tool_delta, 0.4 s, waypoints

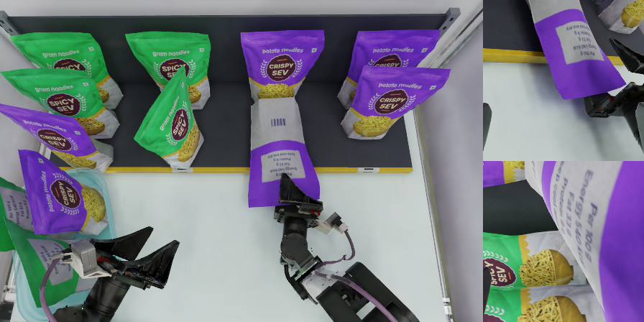R 99 808 206, 15 12 98, -1 99 -12, 86. L -176 655 60, 45 2 89, 74 -57 -36, 86. Camera 902, -1 95 32, 100 1 0

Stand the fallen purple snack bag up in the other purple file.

R505494495501500499501 L500500500
